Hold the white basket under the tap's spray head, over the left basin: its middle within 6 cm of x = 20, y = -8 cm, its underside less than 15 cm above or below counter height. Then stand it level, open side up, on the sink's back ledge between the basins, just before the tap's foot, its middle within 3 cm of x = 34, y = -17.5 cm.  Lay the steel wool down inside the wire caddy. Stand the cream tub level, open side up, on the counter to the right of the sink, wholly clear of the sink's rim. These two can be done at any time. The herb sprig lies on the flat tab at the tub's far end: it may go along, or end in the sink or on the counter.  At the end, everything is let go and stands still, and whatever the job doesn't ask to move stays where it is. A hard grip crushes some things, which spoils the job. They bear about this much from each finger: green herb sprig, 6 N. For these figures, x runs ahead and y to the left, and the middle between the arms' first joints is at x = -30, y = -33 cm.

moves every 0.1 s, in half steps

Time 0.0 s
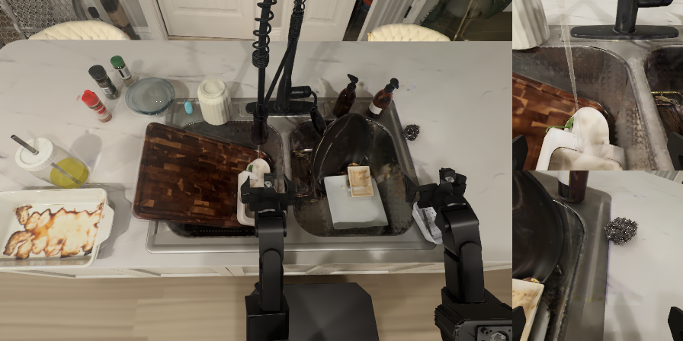C565 R623677330501538593596474510100e646697222 L507676327499535594600498502099e495701217

R501482497496488500460 L481494490489504501460
R502462495490474498460 L461488478480508501460
R524438494495472491471 L430464471480508509472
R533432494499472489492 L421456467478510510492
R524460494500484491500 L447462481490504507500
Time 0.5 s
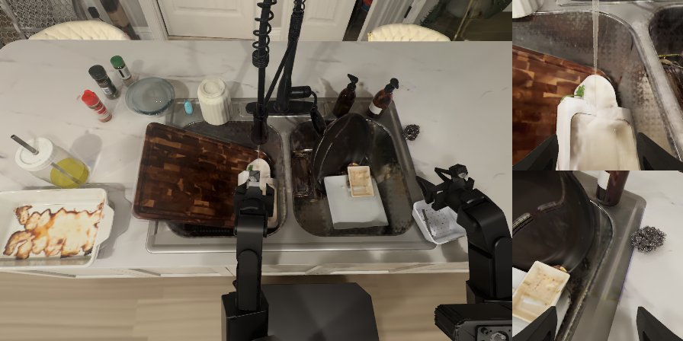C565 R621671327479547586591476535055e660690225 L497675321507556583600499492056e481696220

R527474490498486492500 L447466481489502508500
R519480476493474495500 L450476470476510506500
R534480487497484490500 L441466484490504510500e400448504
R539488484496486488500 L441466484490504510500e391434499
R524496469492474493500 L454480465473514510500
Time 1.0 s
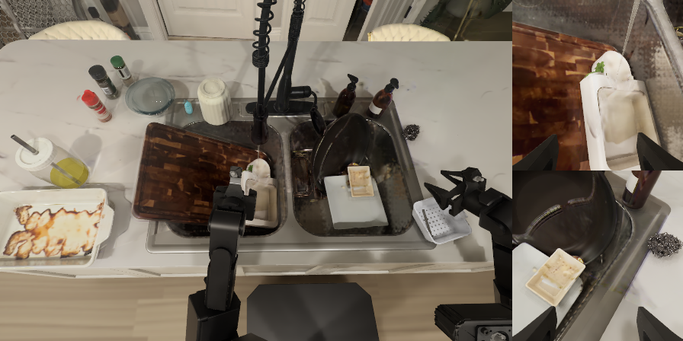C565 R622667321461552576579477556056e672682224 L486671314511571569599500484056e462685221

R537498480494486489500 L455478479485506510500
R543506479493486488500 L450472486487504509500e414422492
R524510464491472491500 L446480472475510509500e381376482
R538510478493486490500 L436482478481504519500
R539506479494486489500 L448492480482502514500
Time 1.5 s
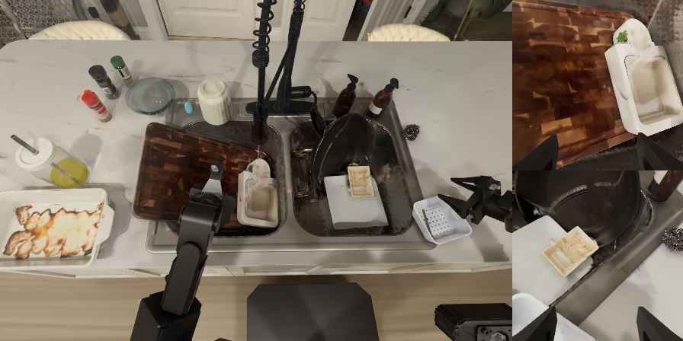C565 R627667314451558565565475572056e685669220 L475665309509581557597505478056e440663219

R526506464493472490500 L466502475477508503500e447414481
R544508459489470483500 L459496483484502508500e444406480
R546506464492472484500 L472496494496498509500
R539506463492470486500 L504510495
R535508459492470486500 L504512495e481458494
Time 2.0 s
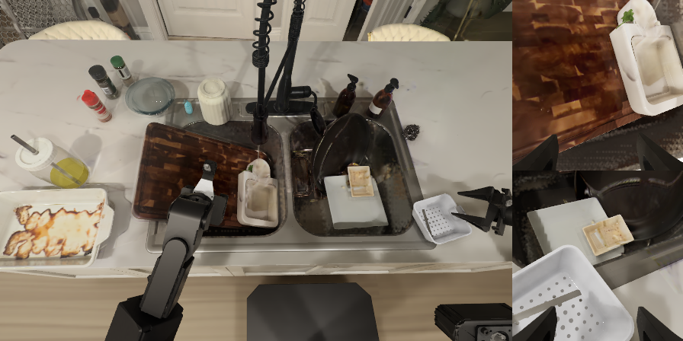C565 R632668302440567544536474590056e695654218 L470664307509585551597505475056e433651216

R538508461493470483500 L505506497e475442495
R534508457492468484500 L493506490495500507500
R533510460493470483500 L504498500
R530504463497470486500 L509500500e481448499
R519502481498482492500 L503498501e475428500
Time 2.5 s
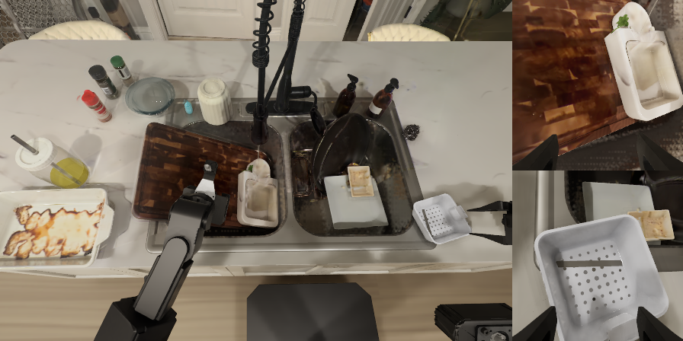C565 R638670291439576523505475597056e701642218 L470665306509586551597505475056e429644216

R520498487500488491500 L492502493495502507500
R519498481502482490500
R519498481502482490500 L505504502e486450503
R518496491501490493500e508472502 Le483436502
R514496492501492493500e510470502 L489496497499500507500
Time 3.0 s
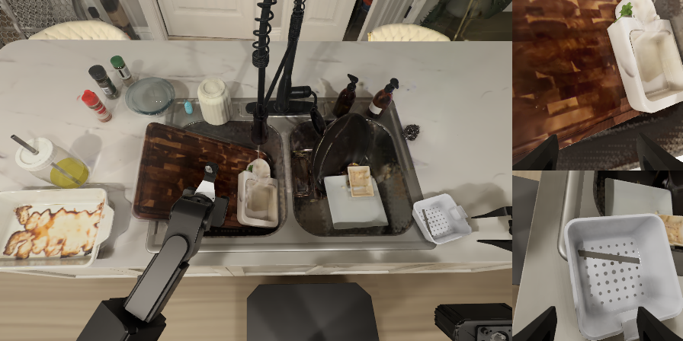C565 R641670286441579515490475596056e702639218 L470666306507587549597506475056e426633216

R517498489500490491500 L501496502
R512498489502488495500 L505498502
R511498492502490495500 Le493462504
R513496495502492495500 Le490458503
R510496497503494496500 L492498498
